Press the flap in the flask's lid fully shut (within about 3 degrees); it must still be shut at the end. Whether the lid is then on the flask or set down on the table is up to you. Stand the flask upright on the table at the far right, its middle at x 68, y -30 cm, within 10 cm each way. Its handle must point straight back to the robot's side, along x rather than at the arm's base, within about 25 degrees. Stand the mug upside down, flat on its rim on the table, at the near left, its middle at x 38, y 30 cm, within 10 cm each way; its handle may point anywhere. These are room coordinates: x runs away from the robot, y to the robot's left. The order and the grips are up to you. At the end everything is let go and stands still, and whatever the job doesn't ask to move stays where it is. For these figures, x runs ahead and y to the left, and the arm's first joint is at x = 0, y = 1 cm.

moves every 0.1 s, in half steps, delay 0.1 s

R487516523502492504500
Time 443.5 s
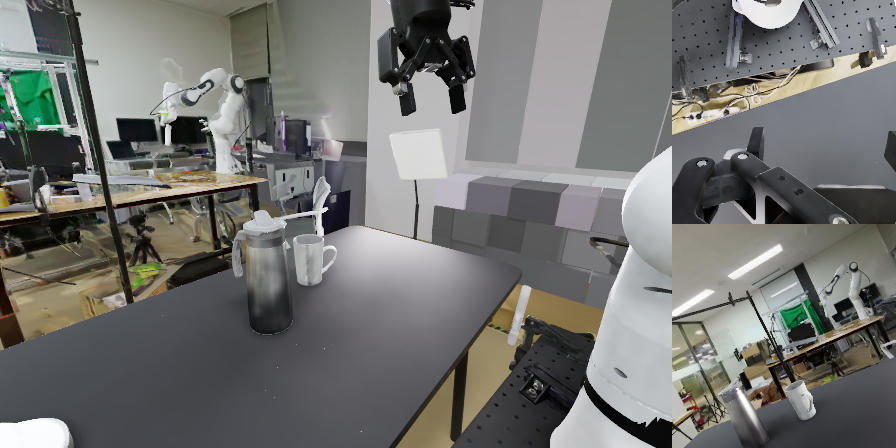C517 R535498369518596477413505452088e601436296

R477532546505484509500
R466546565505476513500
R477540555503478510500
R477542560504476507500
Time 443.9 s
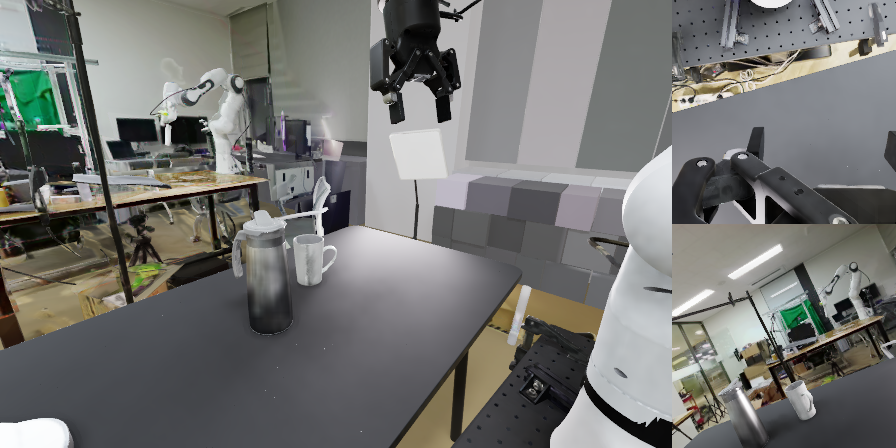C517 R532501374514597480416502446088e599435298

R474544566506474508500
R468548573509470509500
R478538557507476505500
R479538559507476505500
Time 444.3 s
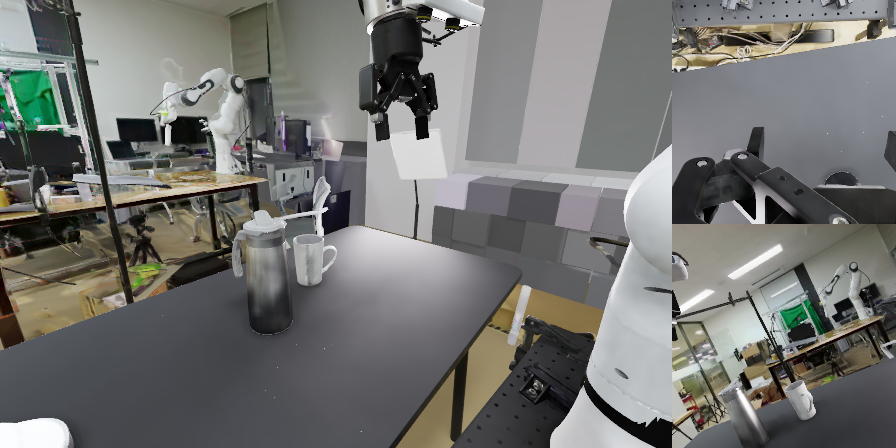C517 R527509384512598485423500436088e596433303

R474540563508474507500
R470546572509470509500
R478538557507476505500
R477540560507476505500
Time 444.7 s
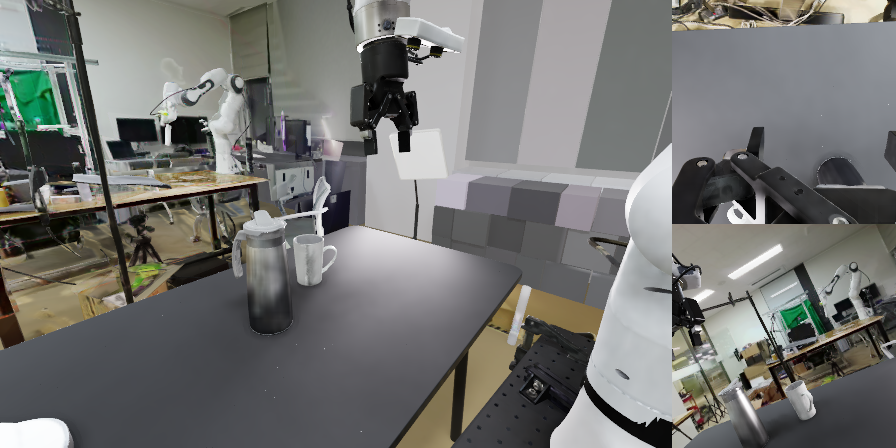C517 R522515393509599490431499428088e593432308

R474542566508474507500
R469546575509470509500
R479536559505476506500
R477540560505476506500
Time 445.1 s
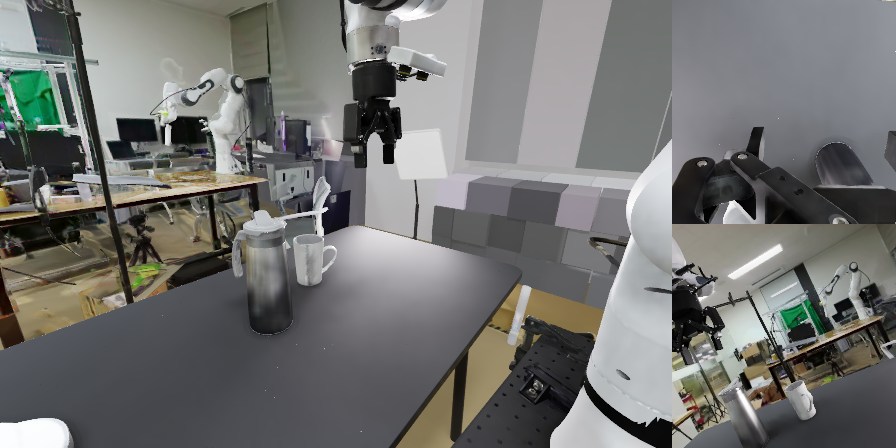C517 R518522402505600495439499421088e589431314

R472540567507474505500
R465544575509472509500
R474534561505476506500
R471536565505476506500
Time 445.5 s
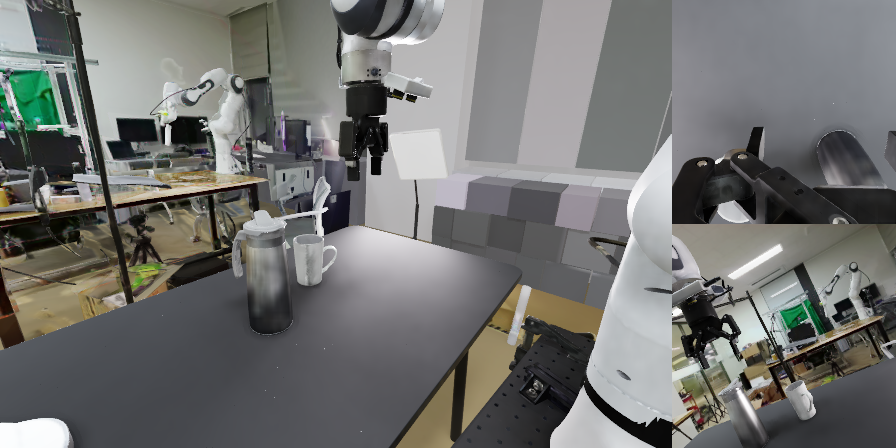C517 R514528410502600499449500414088e584431320

R465536570505474509500
R458540579506472511500
R465530562502478508500
R462534565501478511500
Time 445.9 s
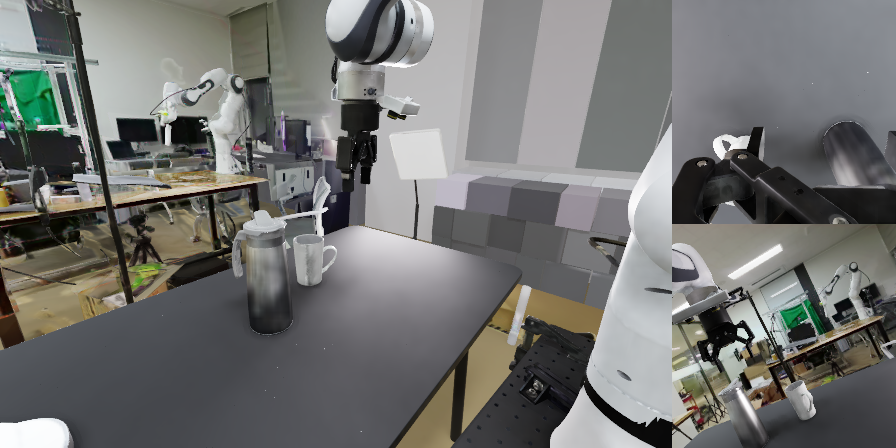C517 R510535419498600502459501409088e579431326

R458536570502474512500
R453540579503472514500
R464532564501478511500
R461536568501478511500
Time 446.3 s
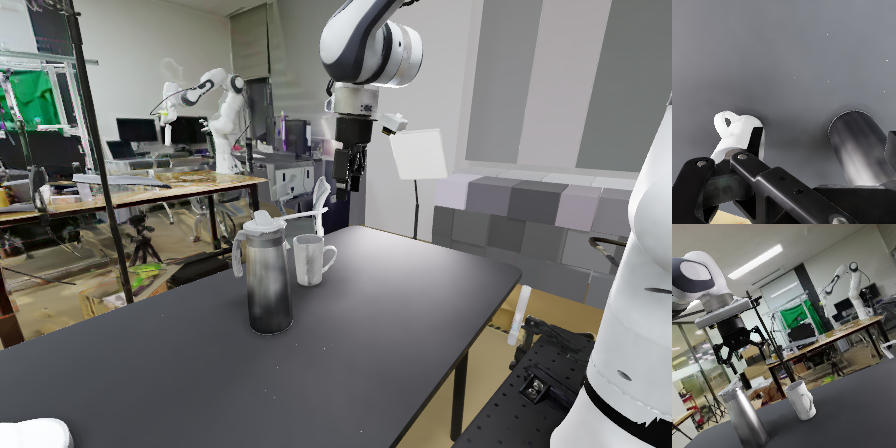C517 R506541427492600503469500405088e574433333

R459538572501474511500
R454542581502472512500
R464534569503478510500
R464536573501478511500
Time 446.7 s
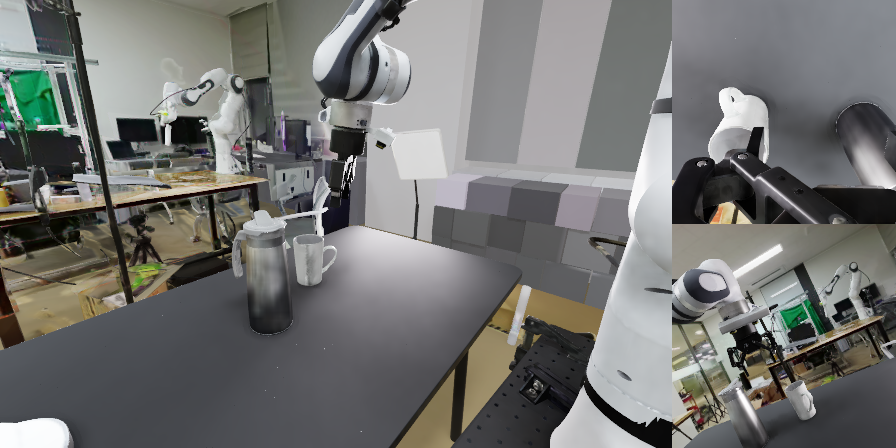C517 R501547435487599502481500402088e567436341

R462538579502476512500
R461540584501474515500
R467534574501478511500
R467532567501480511500
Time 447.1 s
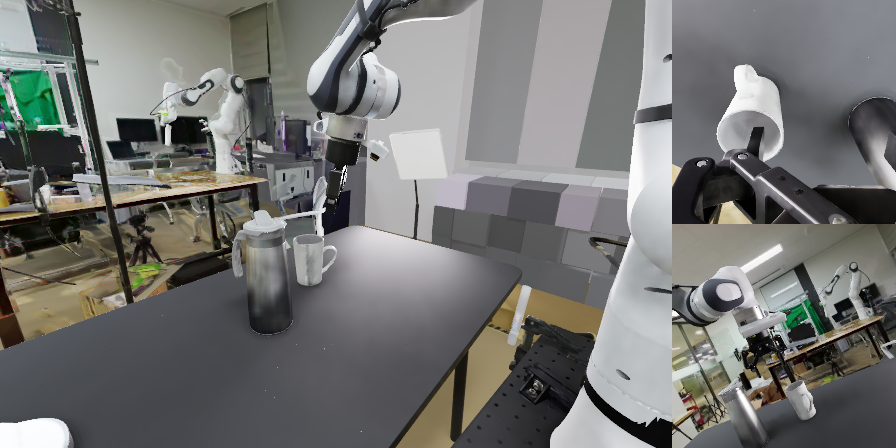C517 R497553444482598501491499400088e562439348

R467528558501482511500
R467522553501484511500
R471518549500486509500
R475514543500488509500
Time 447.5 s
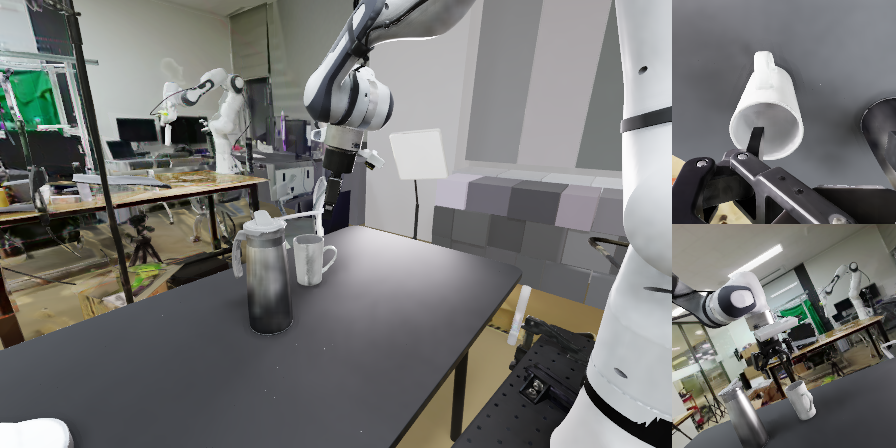C517 R494557450479598500499500400088e558443354

R478512536500488509500
R481508533499490507500
R482506530499490507500
R484506529499492507500
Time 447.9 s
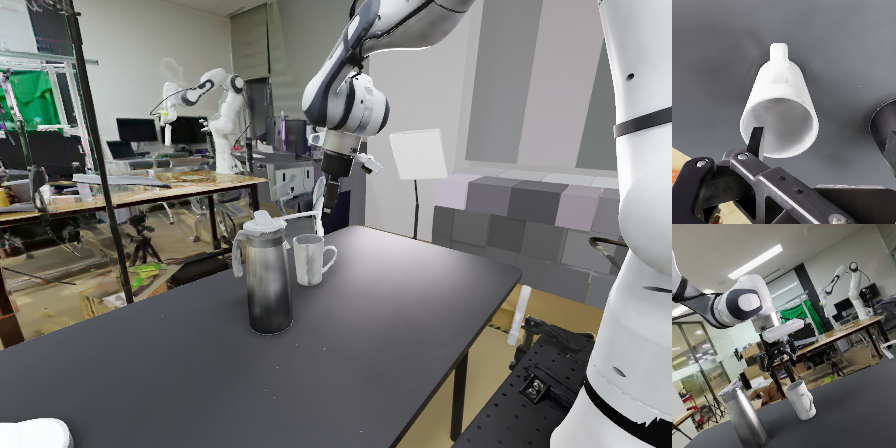C517 R492559453477597499503500400088e556446358

R483506527499492507500
R486504521498492505500
R489502517498494505500
R489498513498496505500
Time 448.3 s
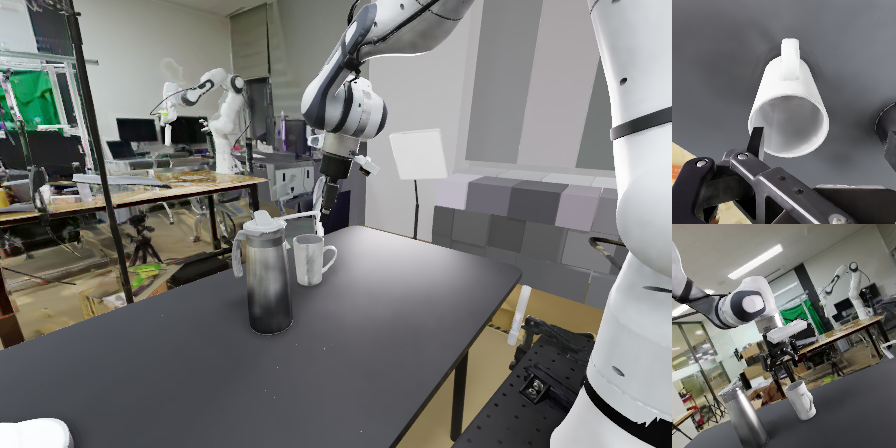C517 R491561455476597499505501400088e556447360

R492496511498496505500
R491494509498496505500
R494494510
R495496507
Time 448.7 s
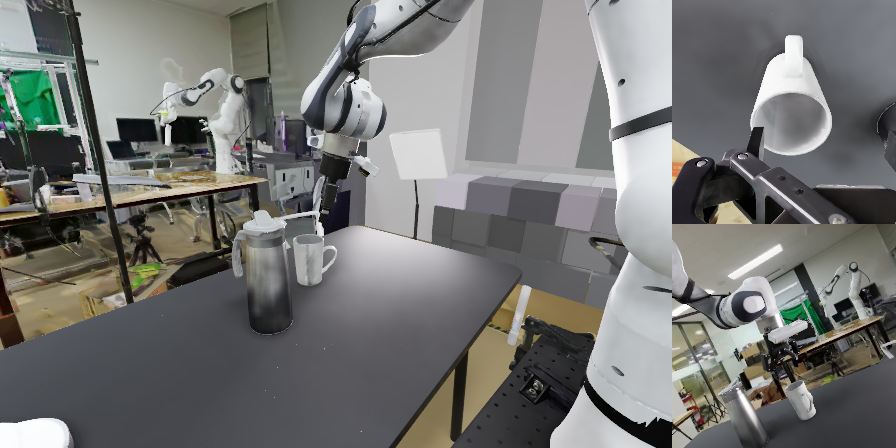C517 R490560456475597499506501400088e556448360

R497498504
hold
hold
hold
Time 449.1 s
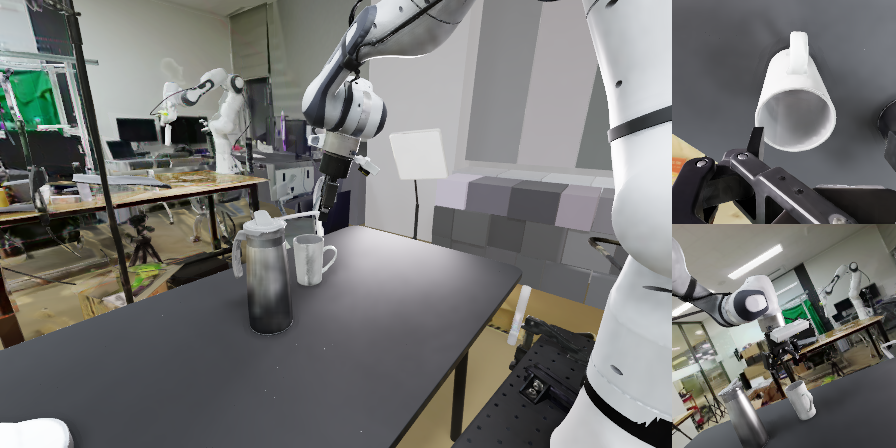C517 R490560457474597498507500400088e556448361

hold
hold
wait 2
R517520507499502512489
R532538517498504526489
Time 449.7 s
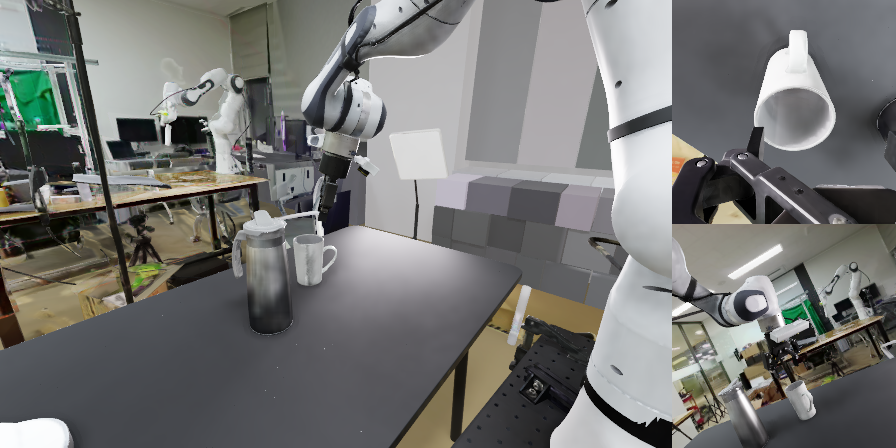C517 R489560457473596498507500400087e557449362

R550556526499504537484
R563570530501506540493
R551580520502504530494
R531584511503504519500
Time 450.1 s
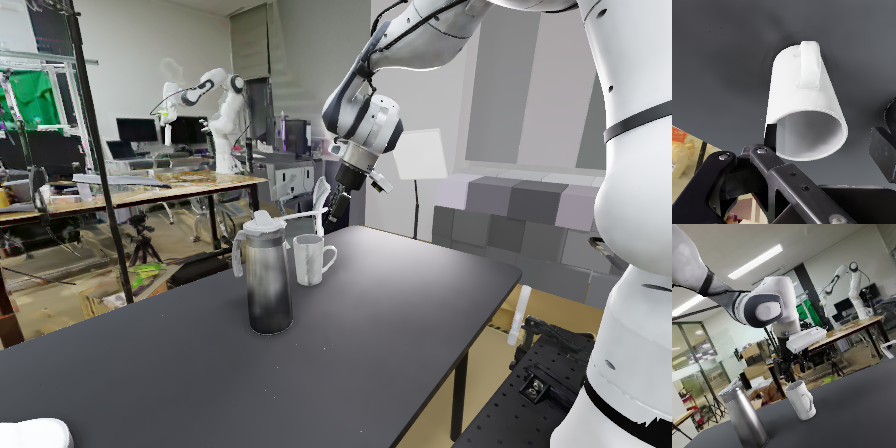C517 R496568461453588495505498400070e560451367

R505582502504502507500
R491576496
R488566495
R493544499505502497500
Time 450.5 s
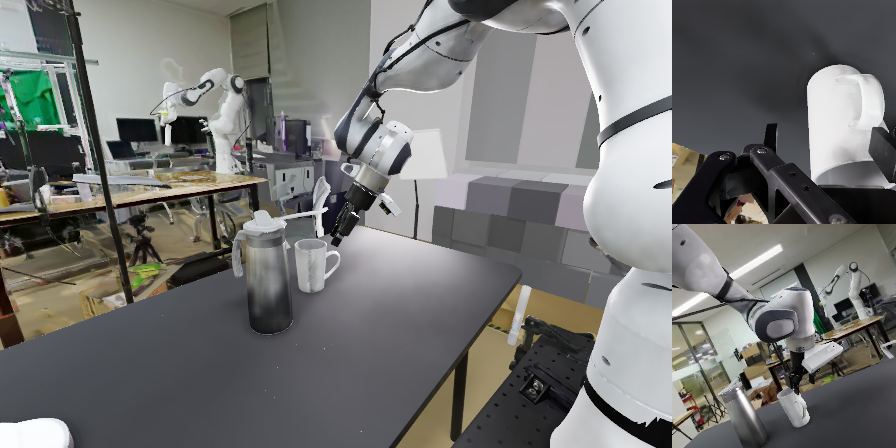C517 R497579461449586495505497400070e561455372

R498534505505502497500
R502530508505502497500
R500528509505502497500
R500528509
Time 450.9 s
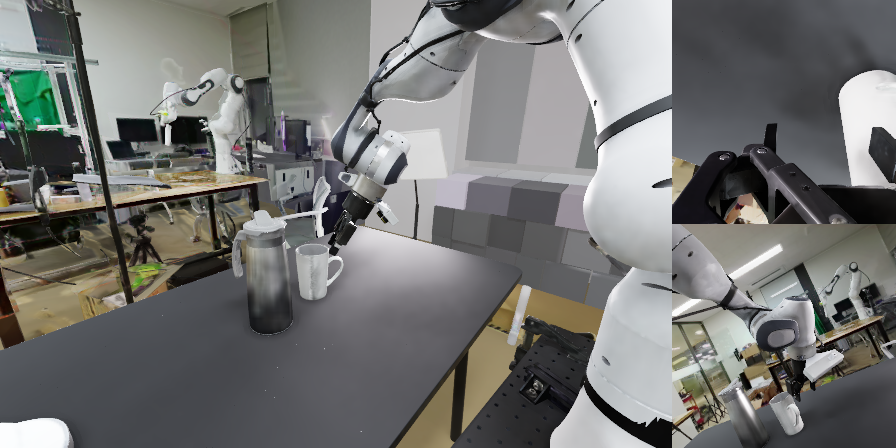C517 R496584460450586495506498400070e560458375

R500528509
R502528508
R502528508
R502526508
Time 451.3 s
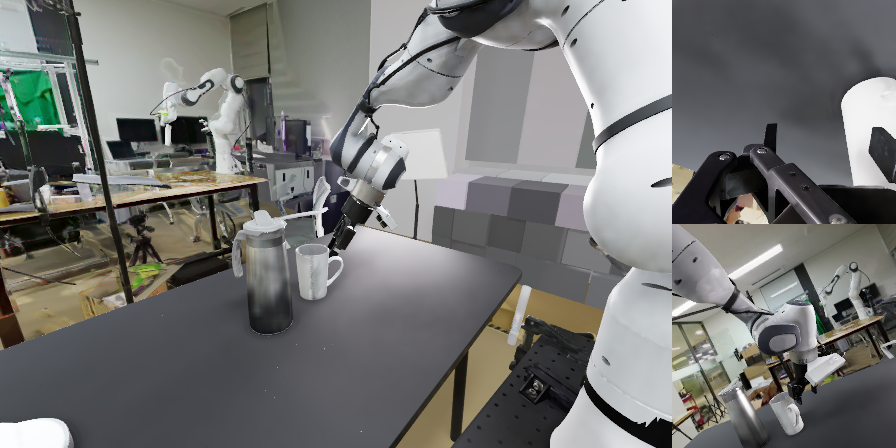C517 R495587460450586495506498400070e559459376

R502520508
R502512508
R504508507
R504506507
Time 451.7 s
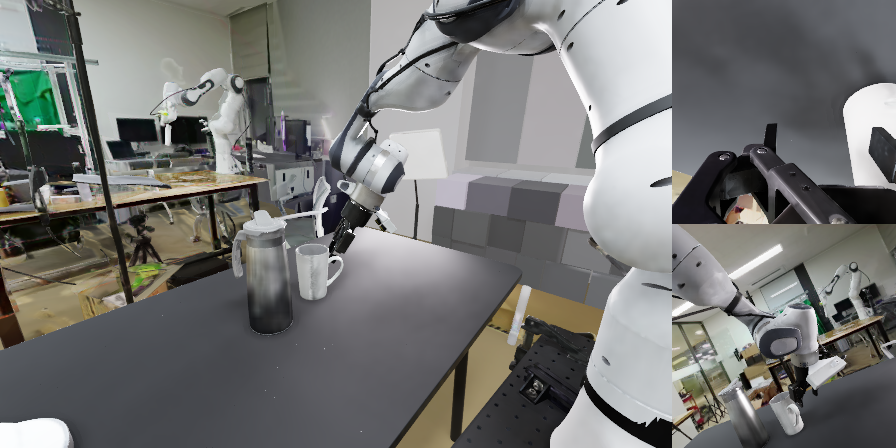C517 R495589460450586495506498400070e559460377

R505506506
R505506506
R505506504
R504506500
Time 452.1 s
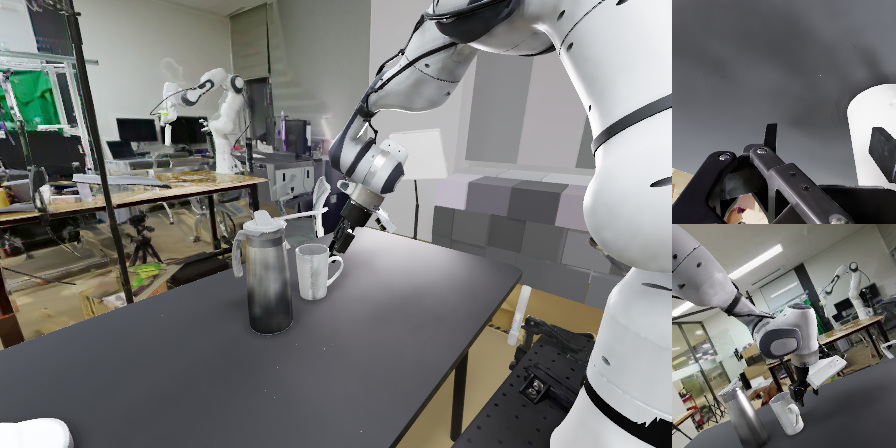C517 R495589461450587497505499400070e559460377

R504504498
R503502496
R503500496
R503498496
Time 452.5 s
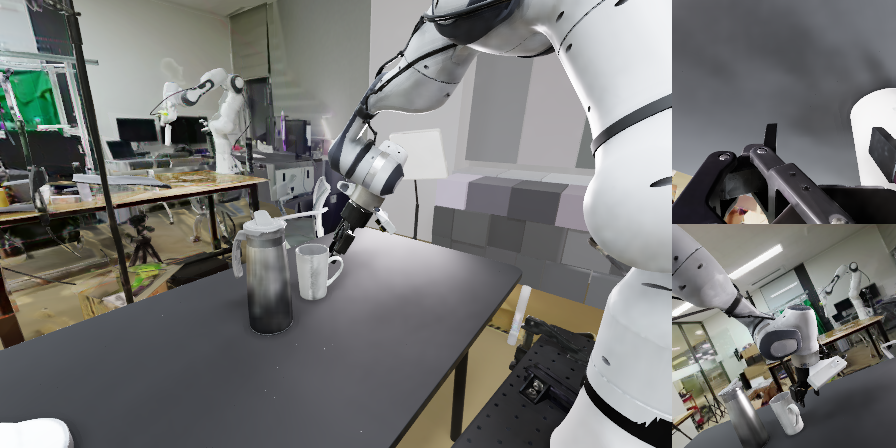C517 R495590461451587497505500400070e559461377

R503498496
R503498496
R503498496
R501498497
R501498497
R501496497
R501496497
R530488500
R557480502
R557478502
R559476483
R552476461
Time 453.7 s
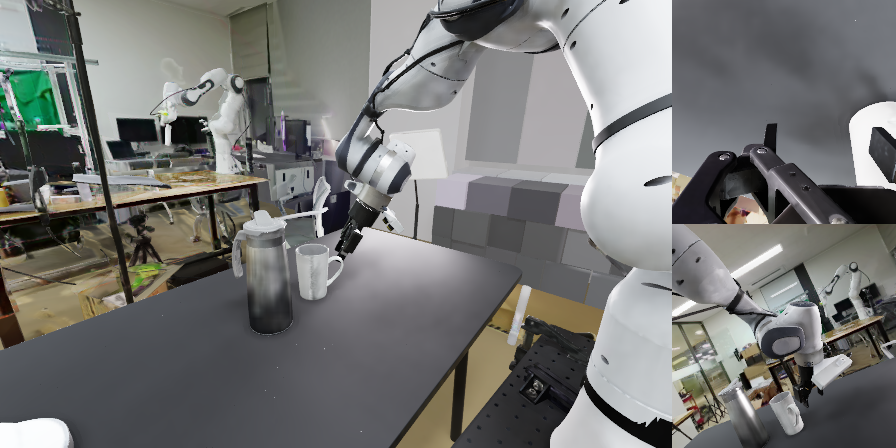C517 R503589463451587499504501400070e562458376

R537482429496494502500
R525484410496494502500
R513486421496494502500
R502488427
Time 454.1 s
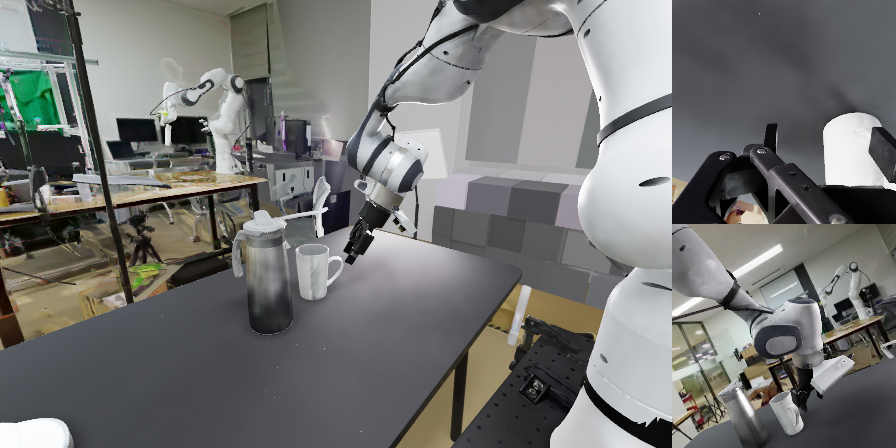C517 R507588453450587497506500400070e564454372

R496490437
R494494445502496499500
R486498460
R481500476
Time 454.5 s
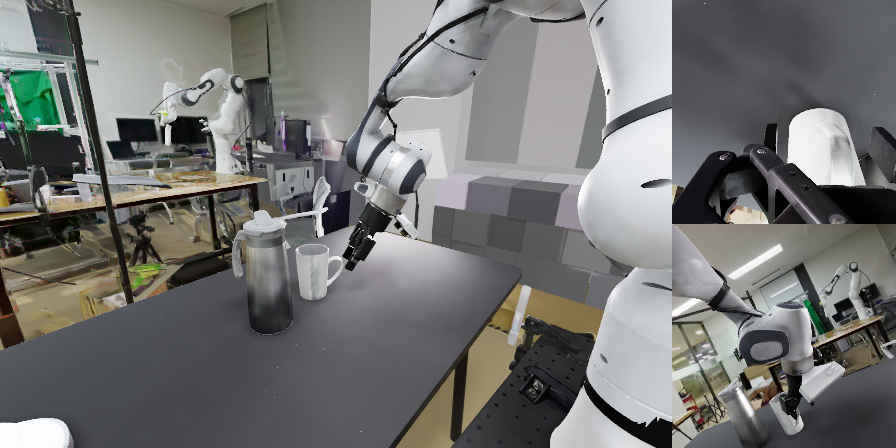C517 R506588445450587496508499400070e564451369

R478500489
R477502494
R478502498
R477504499
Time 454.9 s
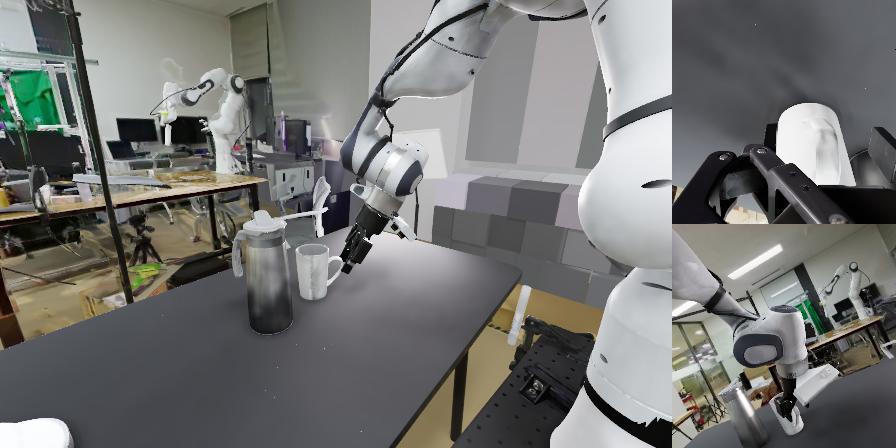C517 R503588443450587496509500400070e564450368

R477506499
R476510501
R481510503
R487510505
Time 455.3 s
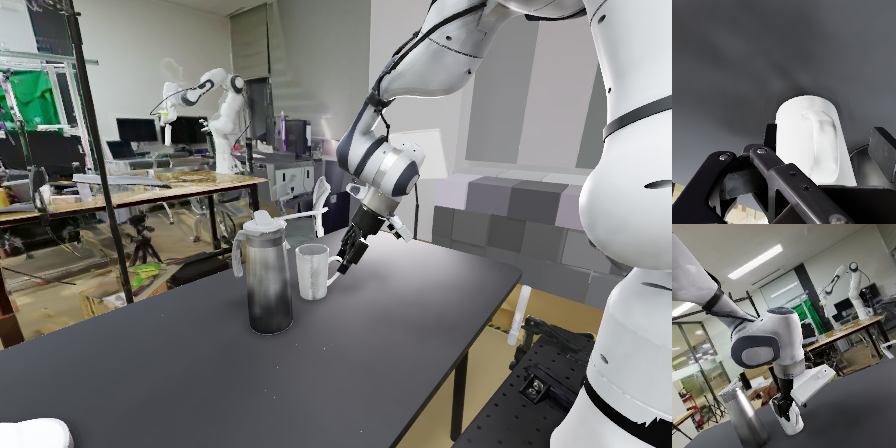C517 R501588442450587496509501400070e563450368

R489508506
R492508506
R492506506
R493504508
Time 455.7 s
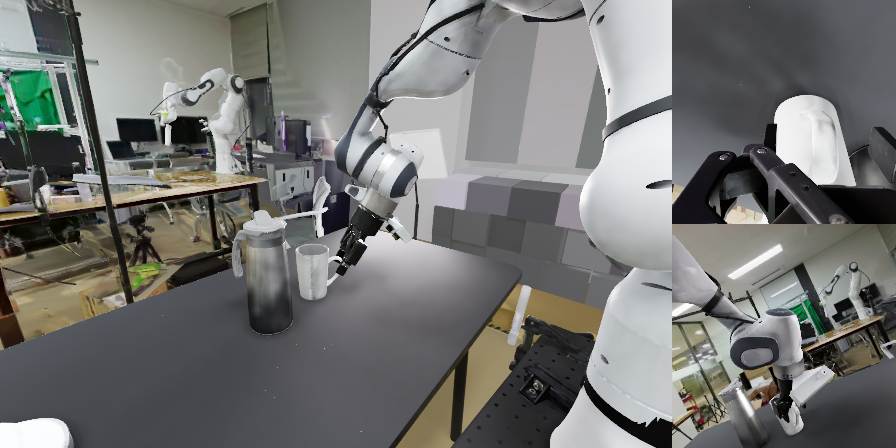C517 R500589442450587496509501400070e563451368

R494502510
R496500509
R499500507
hold
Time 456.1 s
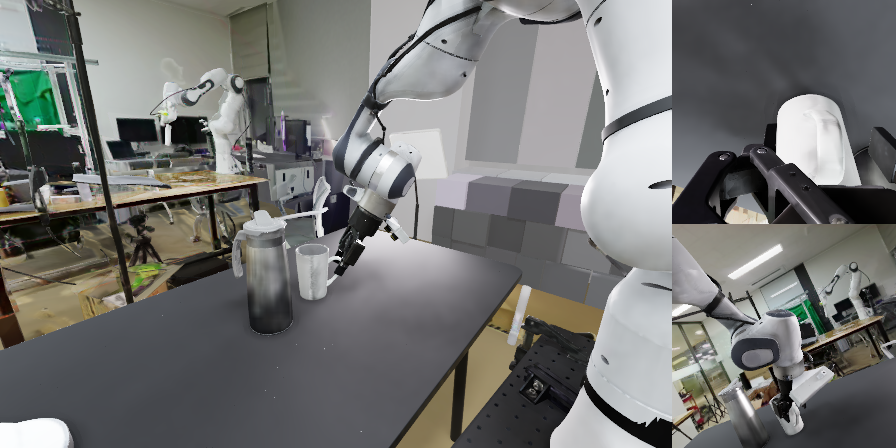C517 R499589443450587496508500400070e562451369

hold
hold
hold
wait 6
R500500496498500501460
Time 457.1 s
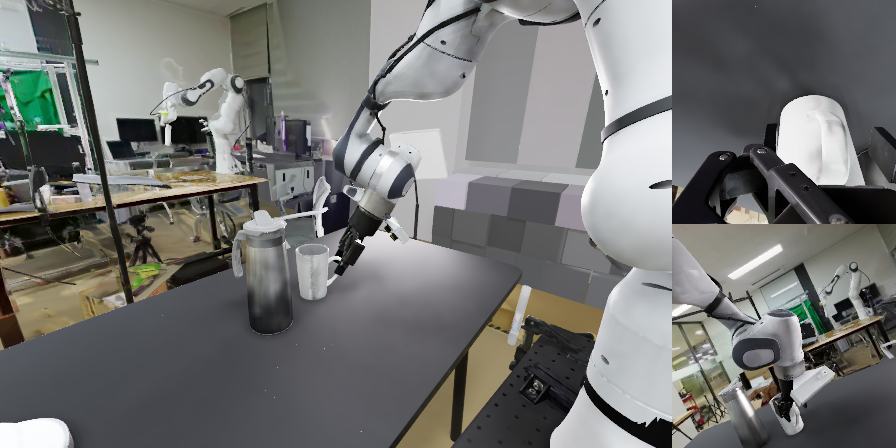C517 R500589443451587496508500400070e562452369

R500500496498500501460
R501500497498500501460
R502500499500500500460
R502500499500500500460
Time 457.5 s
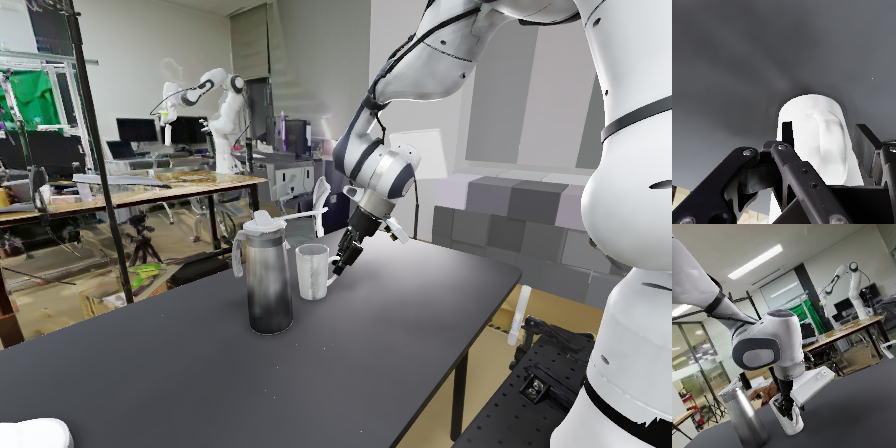C517 R499589443450587496508500400039e562452369

R502498499500500500462
R502500499500500500471
R502498499500500500480
R503500501500500500483
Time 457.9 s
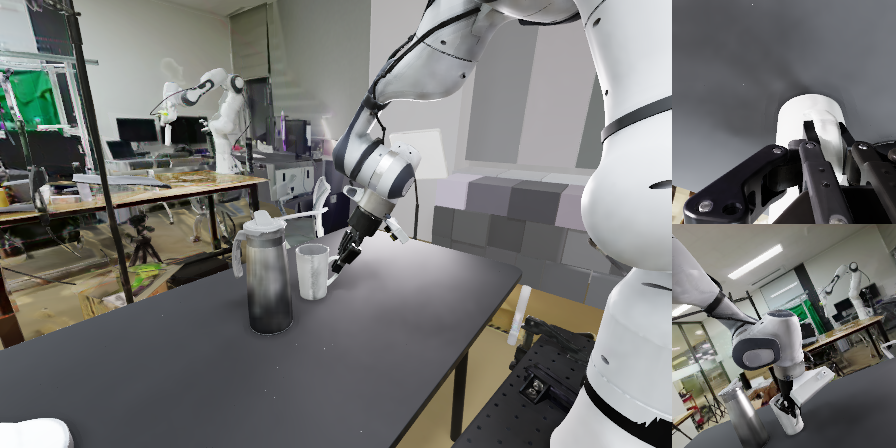C517 R499589443450587496508500400018e562451369

R503500501500500500483
R503500501500500500483
R503500501
R503500501
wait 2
R503460501
R503420501
R500420500
R496428497
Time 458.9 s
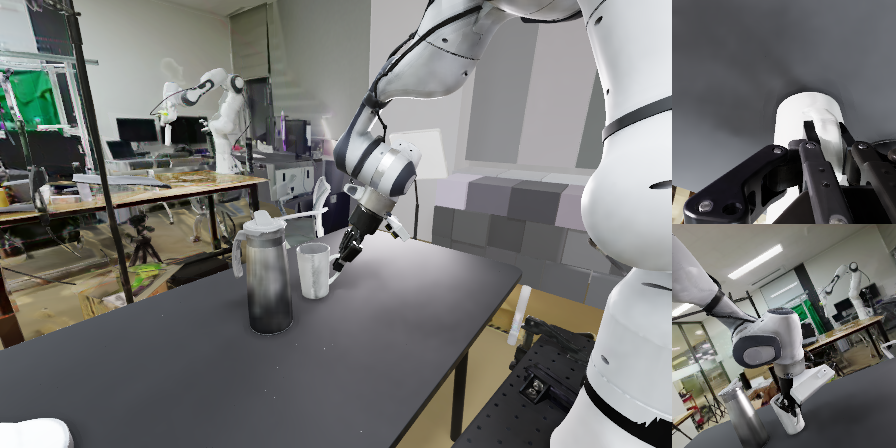C517 R500586444451587495508499400018e562450368

R494448492
R495468487
R497478486
R496478488
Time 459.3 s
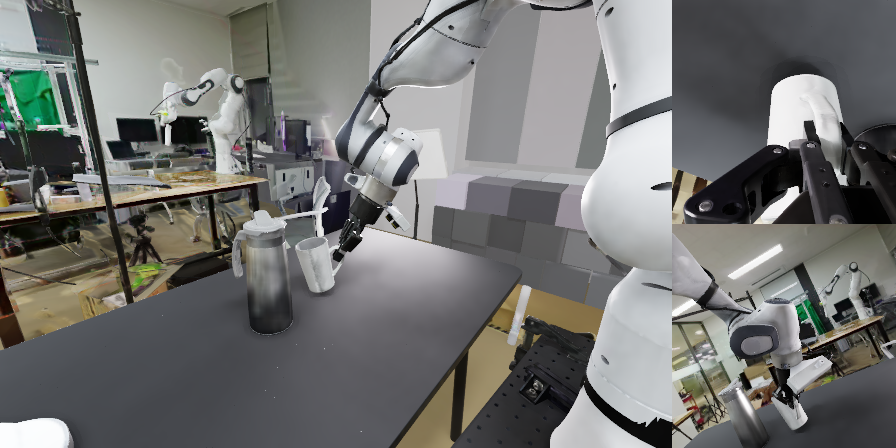C517 R500582444450587496508499400018e563448365

R495478491
R495480494
R495486496
R498496496
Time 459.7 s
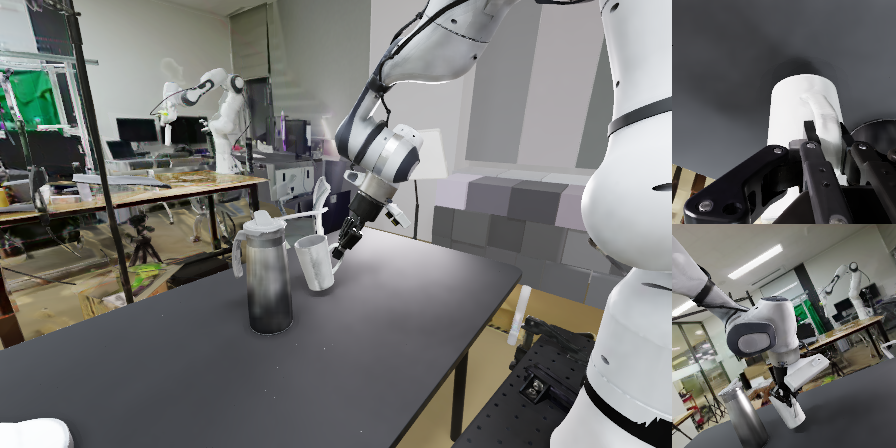C517 R500579443450587496508500400017e564447364

hold
R501506502
R502506504
R501504506
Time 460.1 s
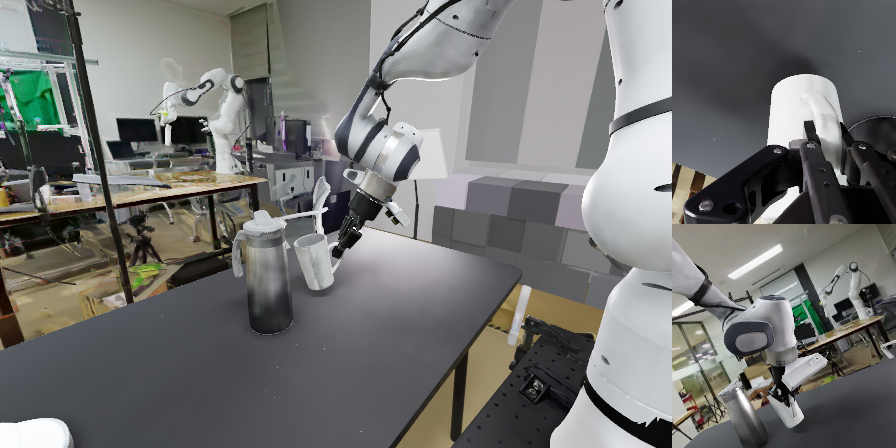C517 R500579442450587495508500400017e564446363

R501504506
R498504505
R498504505
R497504504
R497504504
R513492502502498483490
R530480502503498467490
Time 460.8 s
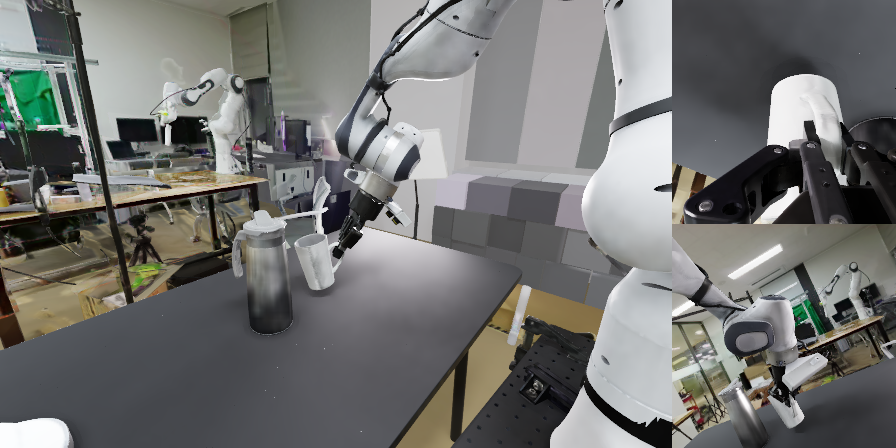C517 R501579442452588495509499400017e563446362

R540470499505498454490
R540458499508498451490
R542454494508496451490
R545458490507496449490
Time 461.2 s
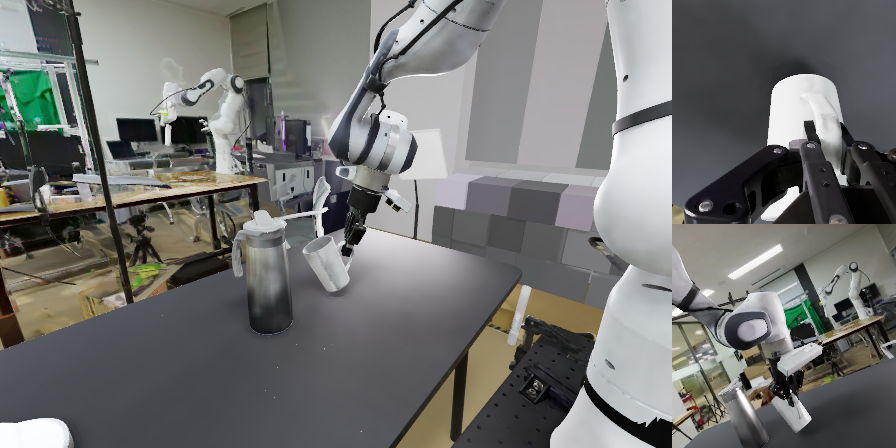C517 R507577443477597497512500401017e561445358

R549466490507498449490
R551472494507498449490
R550480496507498449490
R548484497509496448490
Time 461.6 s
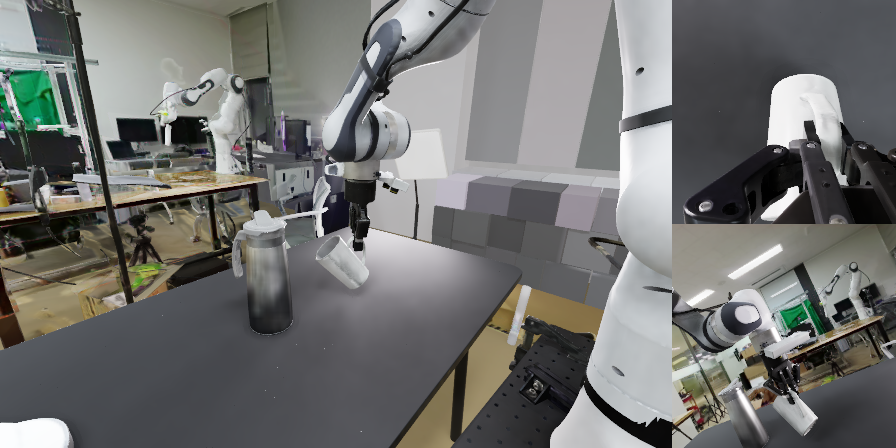C517 R516574441505600500514499401017e559443354

R547490500509496448490
R546494501508496446490
R543502504509496448490
R540510508511496447490
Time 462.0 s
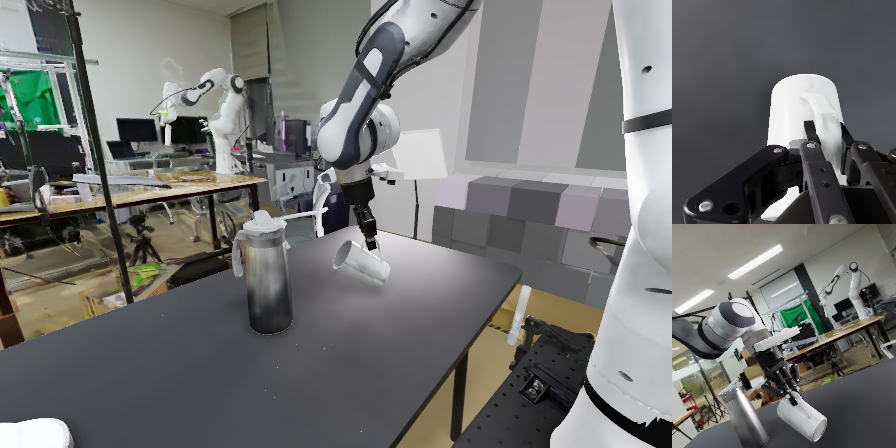C517 R525572440532595505516499401017e555444353

R536518508511494451490
R532520510508494455490
R525520509506496461490
R522516511506496465490
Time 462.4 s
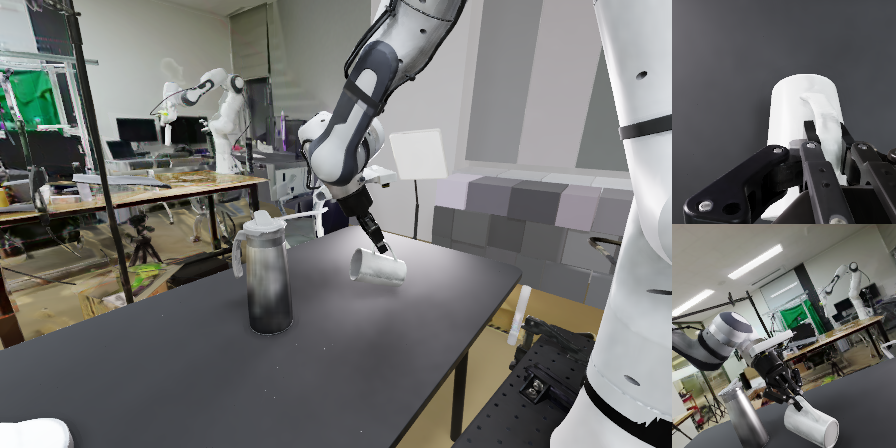C517 R531575439553584509518500402017e550447353

R515514512506496472490
R510512511505498479490
R505520509503498485490
R502528508502498490490
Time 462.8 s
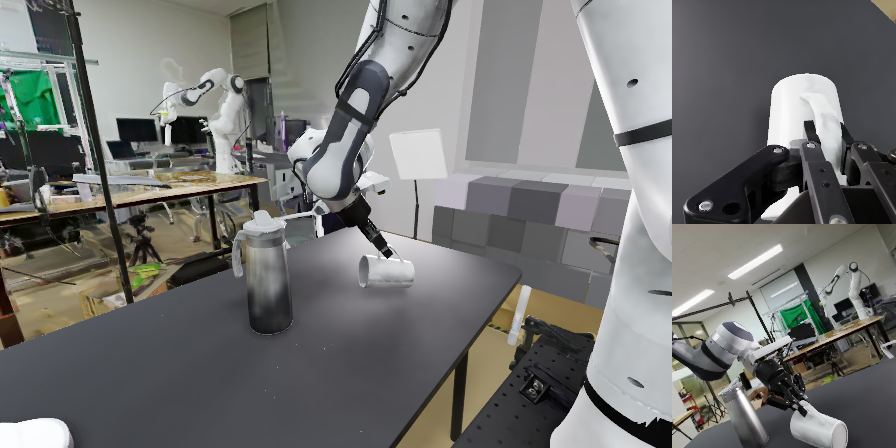C517 R533577439561578512519500402017e545450355

R499530507501498493490
R497528508
R494526510
R492524511
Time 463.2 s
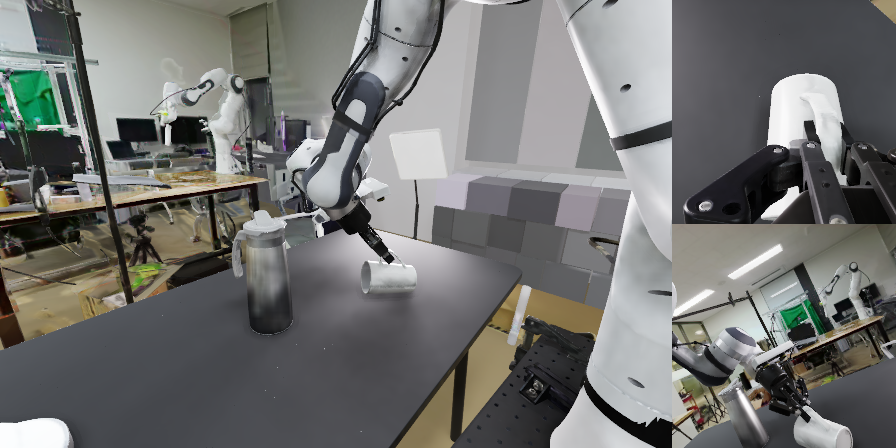C517 R534580439563577511518499402017e544452356

R491520509502496499516
R491514509502496499516
R491512509500496500516
R492514506500498500509
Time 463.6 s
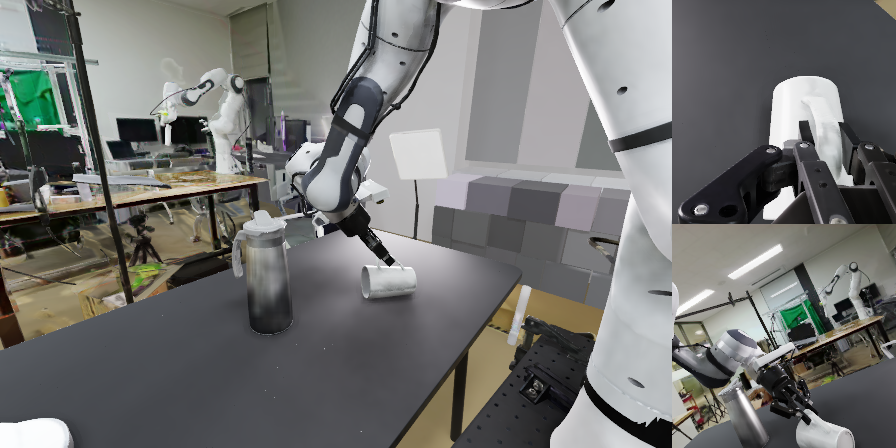C517 R534581440564576512519500402033e543453357

R493516504
R494516501
R494516501
R494514501
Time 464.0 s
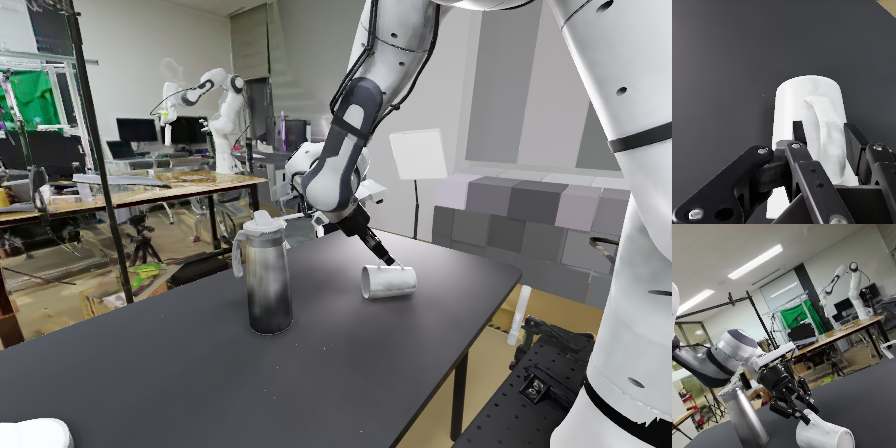C517 R534582440564576512519500402034e542453357

R494510501
R496506500
hold
R497498499498500517500
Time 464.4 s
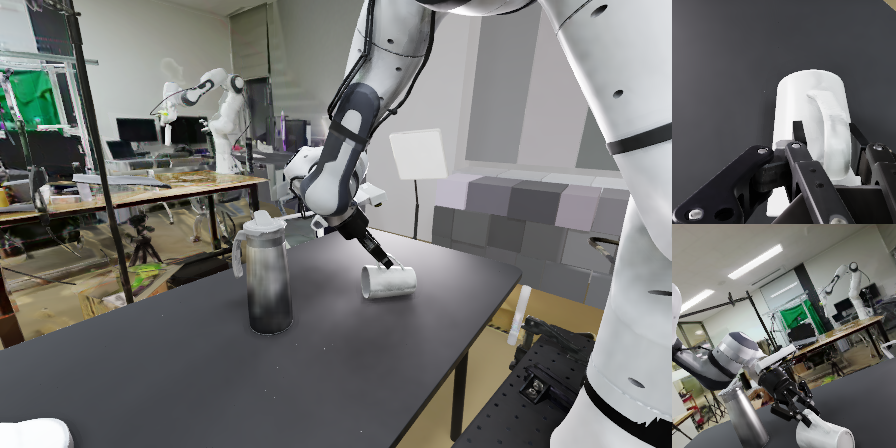C517 R533583441564576513520500402034e542454358

R497496499494500532500
R502494495489500544500
R510488485485500553500
R511484478482500557500
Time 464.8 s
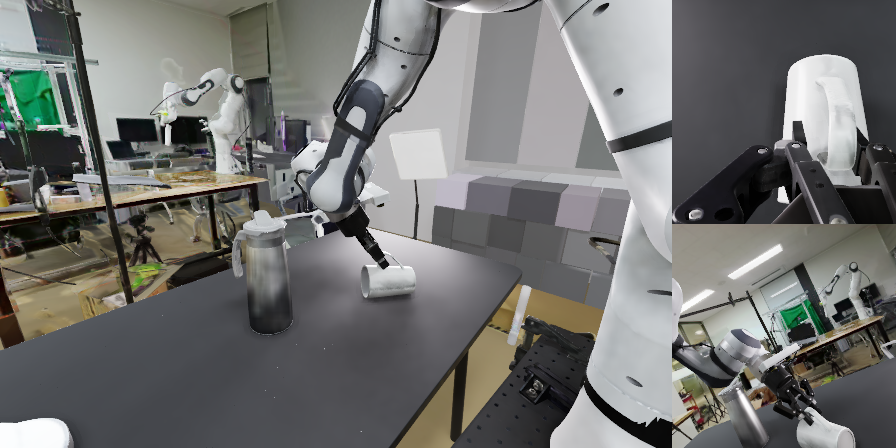C517 R531585444551585512519502402034e546452358

R510484472483498558500
R508482469485498558500
R505482466484496556500
R503482467486496555500
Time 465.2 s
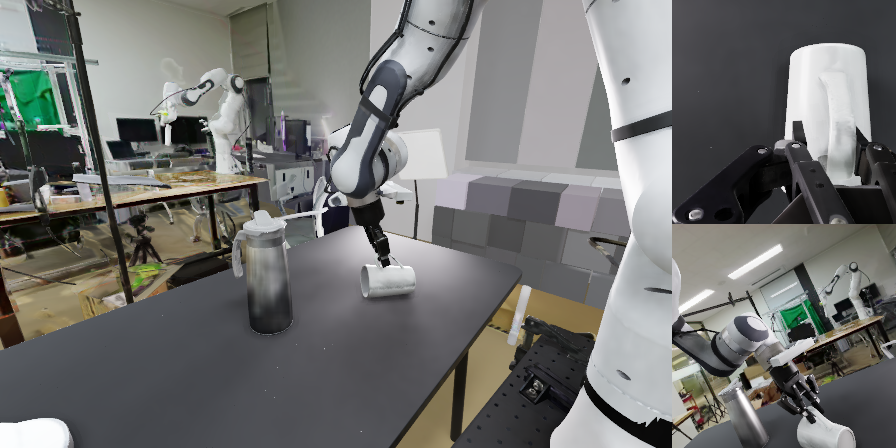C517 R532585444525597505518501402034e556447359

R502484470489496556500
R504484473489496556500
R505486475490496555500
R506486477490496555500
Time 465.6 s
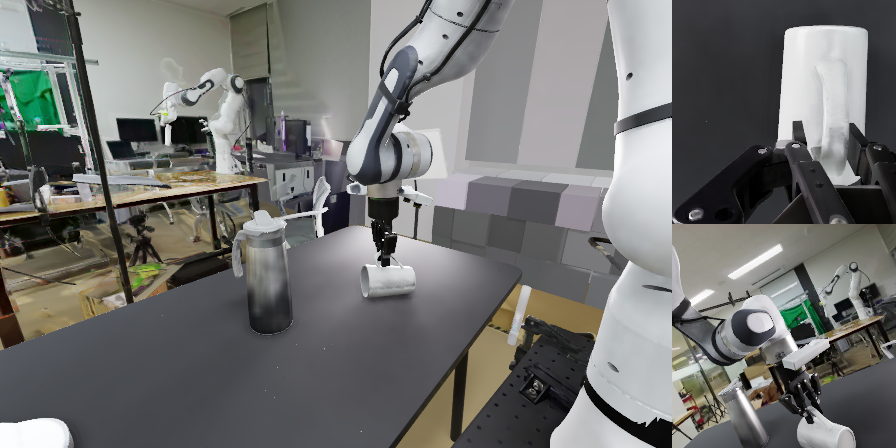C517 R531584443498600499518499402034e564444359

R505486479492496554500
R503486480492496554500
R503486480493496551500
R500486479491494552500
